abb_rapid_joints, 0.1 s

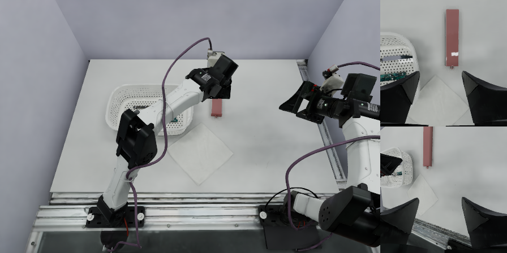R joints -21 70 66 -46 -36 7, 307 -308 232, 69 36 -62, -1 -86 -51, 83. L joints -45 127 123 -48 -28 -31, 432 -42 175, 71 -6 -70, -8 -100 1, 84. Camera -114 43 856, 50 -1 -87, -1 -100 0
T_ROB_R: MoveAbsJ [-20.7,70.1,66.1,-45.7,-35.9,6.7], vmax, fine, tool0;
T_ROB_R: g_MoveTo 83.4;
T_ROB_L: MoveAbsJ [-45.3,127.2,123.0,-47.8,-27.8,-31.5], vmax, fine, tool0;
T_ROB_L: g_MoveTo 83.7;

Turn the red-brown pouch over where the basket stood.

T_ROB_R: g_MoveTo 84.4;
T_ROB_L: MoveAbsJ [-45.6,127.0,122.7,-48.5,-28.3,-31.4], vmax, fine, tool0;
T_ROB_L: g_MoveTo 84.4;
